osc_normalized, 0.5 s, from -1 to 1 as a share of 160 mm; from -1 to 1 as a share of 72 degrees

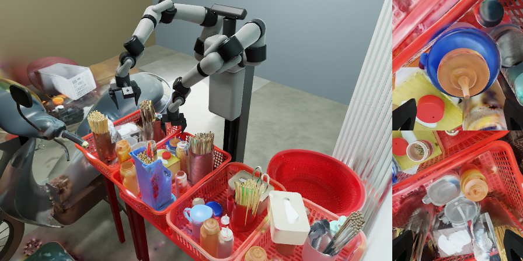R 500 -129 378, 3 6 -100, 90 -43 0, 75. L 318 -45 180, 0 0 -100, -76 65 0, 73. Camera 1093 812 983, -61 -56 -56, -68 74 0

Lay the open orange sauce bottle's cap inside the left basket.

[0.000, 0.000, 0.000, 0.000, 0.000, 0.000, -0.67, -0.003, 0.002, -0.049, 0.000, -0.002, 0.002, -0.64]
